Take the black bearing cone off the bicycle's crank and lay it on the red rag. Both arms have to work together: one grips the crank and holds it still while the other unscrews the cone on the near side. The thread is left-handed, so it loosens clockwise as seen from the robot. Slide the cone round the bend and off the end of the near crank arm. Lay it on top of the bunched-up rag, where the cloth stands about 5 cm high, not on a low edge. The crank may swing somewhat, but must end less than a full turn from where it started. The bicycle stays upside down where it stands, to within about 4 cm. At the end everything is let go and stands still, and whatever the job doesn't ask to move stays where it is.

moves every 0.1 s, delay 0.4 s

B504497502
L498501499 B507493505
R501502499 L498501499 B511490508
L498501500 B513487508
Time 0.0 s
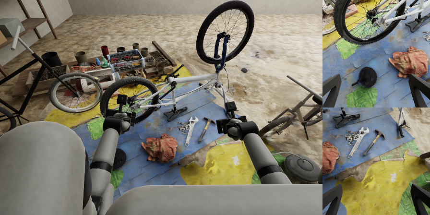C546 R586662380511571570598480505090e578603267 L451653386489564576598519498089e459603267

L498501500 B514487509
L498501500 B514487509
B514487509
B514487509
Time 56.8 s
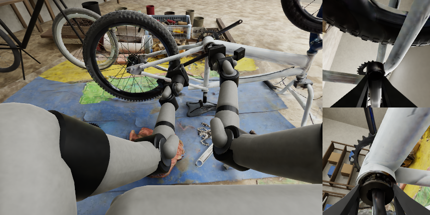C546 R563589433498500600517598500042e546585301 L528606426525487596454411500016e498588298

R498500500
hold
hold
hold
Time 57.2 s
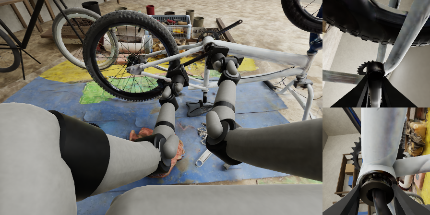C546 R563589433498501600490600499042e542582303 L528606426525487596454411500016e498588298

R498500500
R498500500
R498500500500500500524
R498500500500500498524
R500501500500500486515
R501503500500500474500
R504505499500501464500
R508508498501502459500
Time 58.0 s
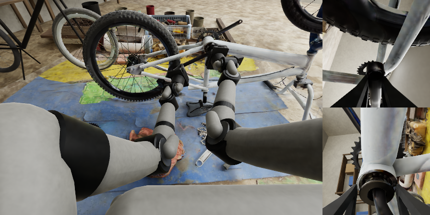C546 R563589433498501600490599499057e542582303 L528606426525487596454411500016e498588298

R507506498501501457500
R507506498501500457500
R507505498501500460500
R506504499502500465500
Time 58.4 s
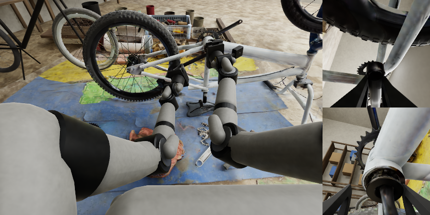C546 R561587434497501600529596499065e546585302 L528606426525487596454411500016e498588298

R505503499501500475500
R503505499500500483500
R501502500501500491500
R500501501501500496500
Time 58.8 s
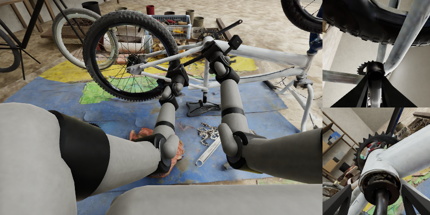C546 R562588434498502600577564500065e555589300 L528606426525487596454411500016e498588298

R501502500
R500502500
hold
hold
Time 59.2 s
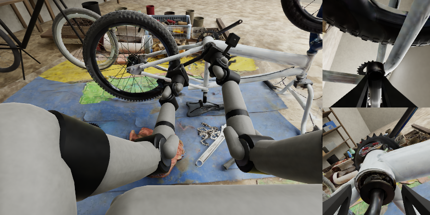C546 R562588433498501600588548501065e559589299 L528606426525487596454411500016e498588298

R501502500
R501502500
hold
hold
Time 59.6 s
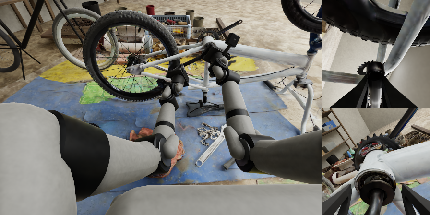C546 R562588434498501600588547501065e559589299 L528606426525487596454411500016e498588298

hold
R500502500500500500472
R500501500500500500472
R500501500500500500485
R500502500500500500494
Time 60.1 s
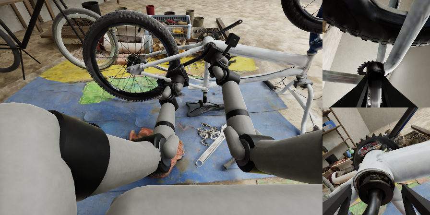C546 R563588434499501600588547501065e559589299 L528606426525487596454411500016e498588298

R501502500500500500494
R501502500500500500494
R501502500500500508504
R501502499500500515500
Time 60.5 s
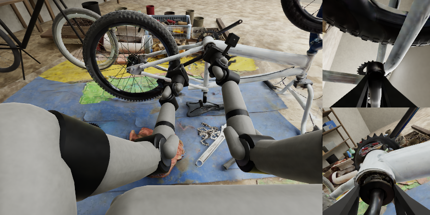C546 R562588434498501600588547501043e558589299 L528606426525487596454411500016e498588298

R499502499499500529500
R498501498499500540500
R498500498500500544500
R497500498500500544500
R496499498500500544500
R496499498500500544500
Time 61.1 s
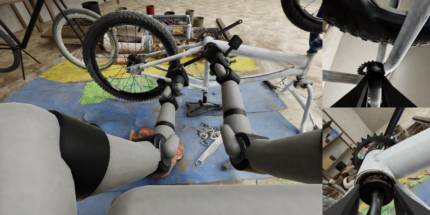C546 R563588434498502600572569500043e555589300 L528606426524487596454411500016e498588298

R496500498500500533500
R496499500500500523500
R496499500500499512500
R497498500500499504500
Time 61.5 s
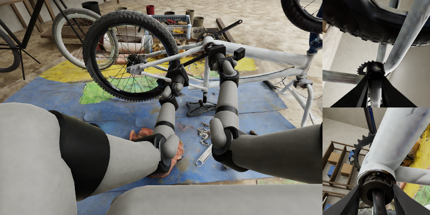C546 R563589433498501600517599500043e545586301 L528606426524487596454411500016e498588298

R498499500
R498500500
R498499500
R498499500
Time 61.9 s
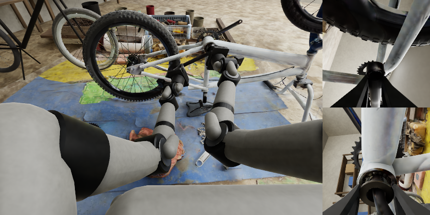C546 R563589432499501600490600499043e541583302 L528606426524487596454411500016e498588298

R498499500
hold
R499500500500500500524 L500501500
R499500500500500500524 L499500500500500501500
R500501500500500497515 L497496500500500505500
R502501500500500494500 L495490500500500508500
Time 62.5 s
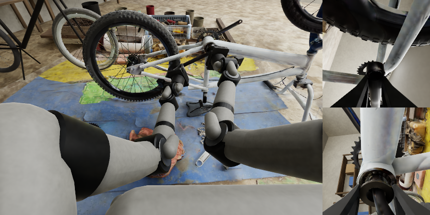C546 R563589432498501600489599499043e541582302 L528606426524487596454411500016e498588298

R502502501500500491500 L494485500500500513500
R504504501500501488500e512511497 L493481500500500516500e490509496
R504504500500501488500e513511496 L495481500500500516500e488507497
R505507499500501489500 L496483499500501516500
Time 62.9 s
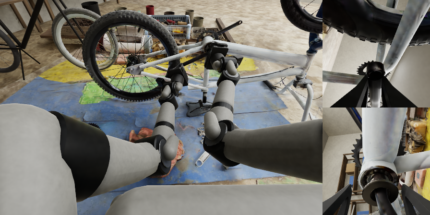C546 R562588432497501600490600499065e541582302 L527605426525488596457410500016e498589297

R508508499500502491500 L497486499500501513500
R507507499500502493500 L498490499500500509500
R503504500501501496500 L500496500500500505500
R503504499
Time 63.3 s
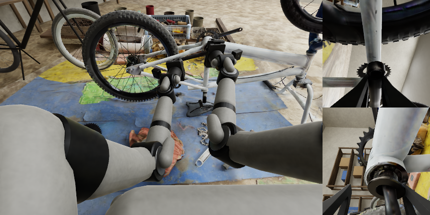C546 R560586433496501600505600500065e544584302 L525597426526494596477403500016e495591296

R504505499
R503505499
R503505499
R502505499
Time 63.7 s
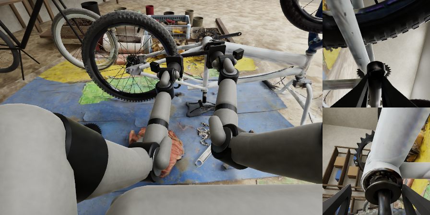C546 R561587433497501600512599499065e545585302 L524594426527497596487401500016e494591296

R501503500
hold
hold
hold
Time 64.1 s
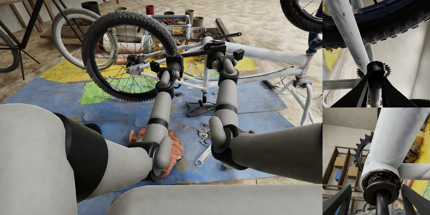C546 R562588433498501600513599499065e546585301 L524593426527497596487401500016e494591296

R500503500500500500471
R500505500500500500471
R500505500499500508485
R500502499499500516495
R498503498499499531495
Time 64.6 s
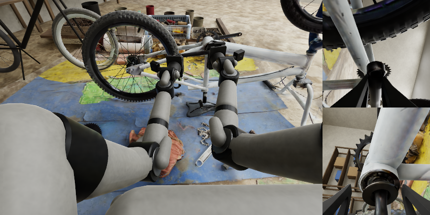C546 R562588433498500600513599500059e546585301 L524593426527497596488401500016e494591296

R498503498498499542495
R497502499498500535505
R496501499499500523500
R496502500499499512500e500501500
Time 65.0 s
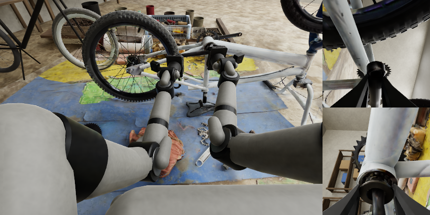C546 R563589433498499600490600500042e543584302 L524593426527497596488401500016e494591296

R498502500499499504500e503504499
R499502500
hold
hold
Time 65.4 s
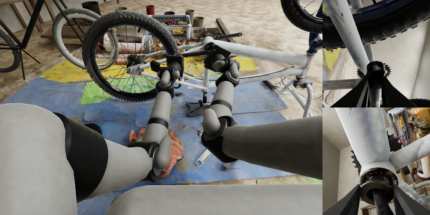C546 R563589432499500600456590500042e540580303 L524593426527497596488401500016e494591296

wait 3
R499501500500499500524
R499501500500498499524
R499501500501495493515
R498502500501492487500
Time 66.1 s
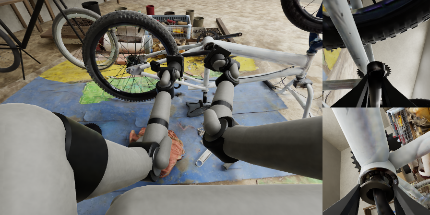C546 R563589432498500600455589499042e541581303 L524593426527497596488401500016e494591296

R497502501502487480500
R498501502503484476500e539504503
R501498502504484475500
R503497502505485476500
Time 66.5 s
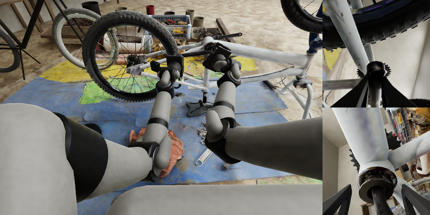C546 R562590432492500600462593497065e545581303 L524593426527497596488401500016e494591296

R502497502504488480500
R501497502504490484500
R500496502503493489500
R501497501502496493500
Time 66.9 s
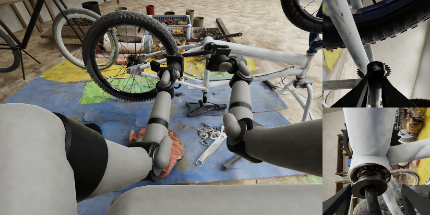C546 R560591432472503596491599495065e556582304 L524593426527497596488401500016e494591296

R500497501502498497500
R498499501
R498500500
R498499500
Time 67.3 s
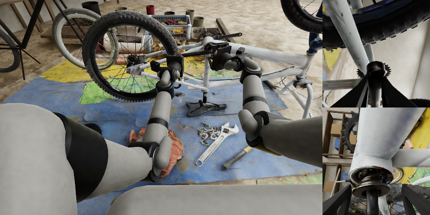C546 R560591433461506592511599498065e565579306 L524593426527497596488401500016e494591296

R498499500
hold
hold
hold
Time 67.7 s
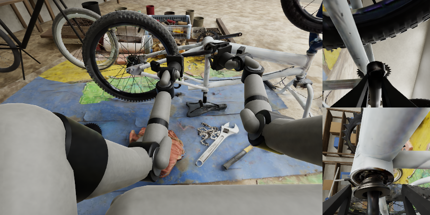C546 R560591433461506592512599498065e566578307 L524593426527497596488401500016e494591296

R501499501500500500474
R502498502500500500474
R501497500501505500486
R501500497501510500500
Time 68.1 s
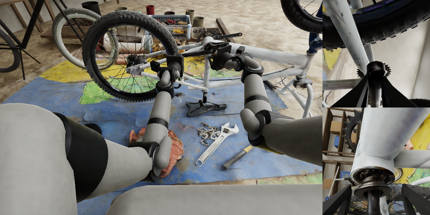C546 R560590433460506592512599499065e566578306 L524593426527497596488401500016e494591296

R500499496502517501500
R500501495502521501500
R499501493503524502506
R499502492503526502500
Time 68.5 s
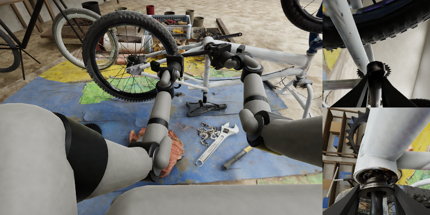C546 R560589433463505593514599500043e564580305 L524593426527497596488401500016e494591296

R499504492503527502500e457505489
R497505493502526502500e463498494
R494502494503524502500
R493504495503523502500
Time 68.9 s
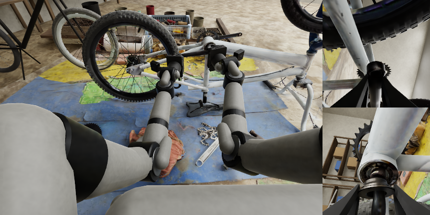C546 R560589431493501600515599500043e550589299 L524593426527497596488401500016e494591296

R493503497503518502500
R491501500502513502500e499483513
R497499500501507501500e506492509
hold
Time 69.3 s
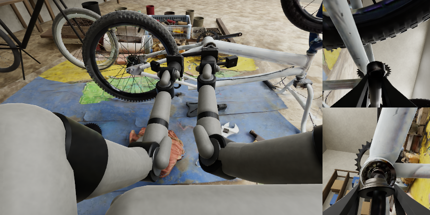C546 R560589428534496594514599499043e537587298 L524593426527497596488401500016e494591296

R501502500
hold
hold
R500501500500501500537
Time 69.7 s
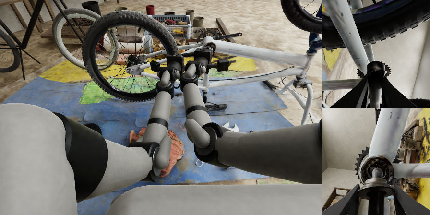C546 R558590427545495589513599499043e535582301 L524593426527497596488401500016e494591296

R500501500500501500537
R500501500500500500525
R501503500500500500505
R501504499
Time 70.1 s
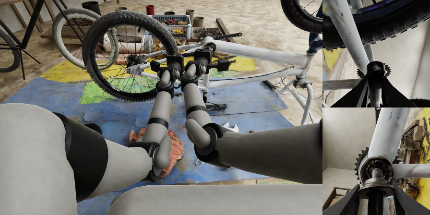C546 R558590428545495589513599499049e535582301 L524593426527497596488401500016e494591296

R500502500
R500502500
R500502500499494500500
R499502500498488500500
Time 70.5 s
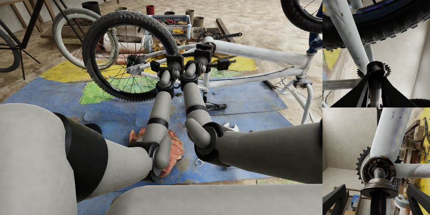C546 R558589428545494589513599500079e535583300 L524593426527497596488401500016e494591296

R503506498496480501500
R503512498494472500500e536530485
R504511497494469499500e543522491
R504508497494468498500
R504504498495470499500
R504495501497472498500
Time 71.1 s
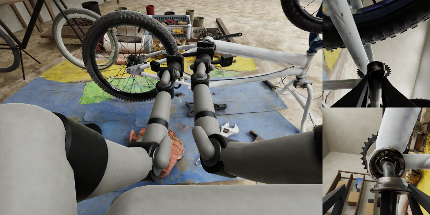C546 R555587429521496598512599502079e541589297 L524593426527497596488401500016e494591296

R501497501498479498500
R502496501499486499500
R501497501499493500500
R501497501
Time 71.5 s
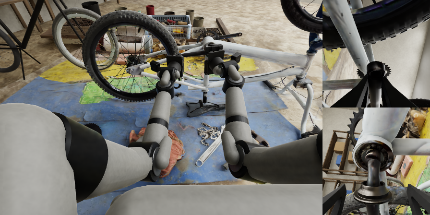C546 R555591428471505596512599499079e558591297 L524593426527497596488401500016e494591296

hold
hold
hold
R500501500500499500460 L500501500500500500535
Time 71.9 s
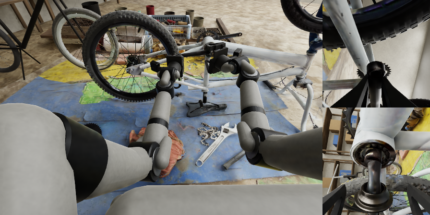C546 R555590428460506591513599499079e565587301 L524593426527497596488401500016e494591296

R501501500500499500460 L500501500500500500535
R501501500500500500472 L500501500500500500524
R501501500500500500493 L500501500500500500506
R501502500500500500494
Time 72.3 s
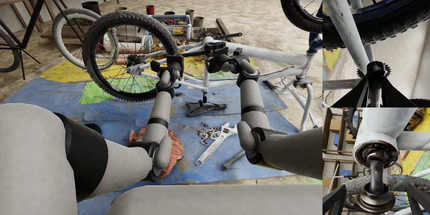C546 R555590428460506591513599499072e565586301 L524593426527497596488401500021e494591296

R501501500500500500494
R501503500500500500494
R500502500501509500504 L485502483
R499502501502518500500 L469502467500500502500
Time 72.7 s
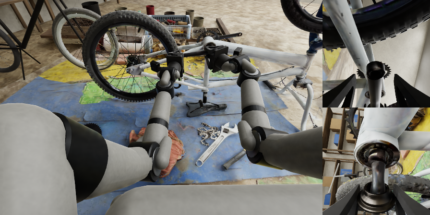C546 R555590428459506591513599499043e565587301 L524593426527497596488401500050e493592295

R494503499503527501500 L459506466498500509500
R494503498504534501500 L458506473496501514500
R491504497503528501500 L458493480497501517500
R489502498503520502500 L455484484498500518500
R490502499502513501500e476486500 L455485485498501519500
R484500499501506501500 L454486484495501521500
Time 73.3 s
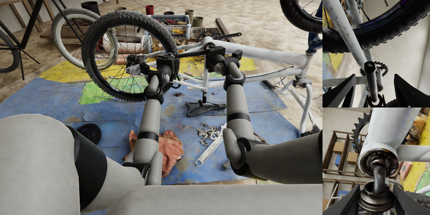C546 R557589429489502599514599500043e555592297 L512592416528500596496400501050e486600286

R482501499 L444481483495501526500e366405507
R482501500500499500500 L424479483495498529500e389399499
R478502500500497500500 L421479482496497529500e416403490
R474502499 L430476484498498526500e443417484
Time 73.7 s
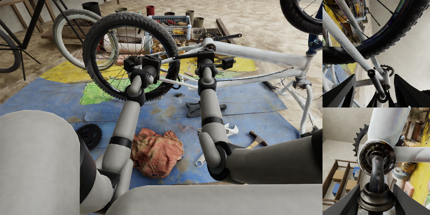C546 R552592428516499599513599499043e542592295 L500589408531508595517402503050e459594283

R472503498500497500500 L444476486499500522500
R472503499500497500500e501499499 L455479485498501519500
R474503499e502498501 L456483484497501519500
R474503499500498500500 L453482484497500520500
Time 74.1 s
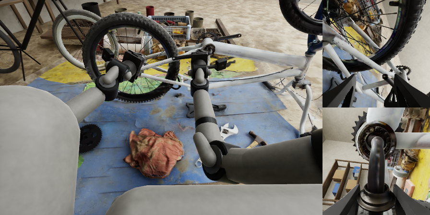C546 R545593428515499599513599499043e539591295 L474583402523524594551414509050e427566281

R474500499 L472488490498500512500e493464488
R471499499500497500500 L491496496499500504500e499479496
R470498500500497500500 L503498500
R473498500501497500500 L501497501
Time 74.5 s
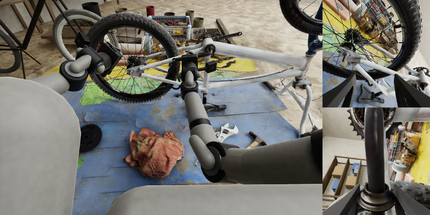C546 R536595427513500599513599499043e538591295 L459576397519531593569428510050e418549276

R477499499e502495504 L500497501
R478497499e504494505 L500498501
R475498500500497499500 L500498501e502488501
R476498500 L501498501e503487502
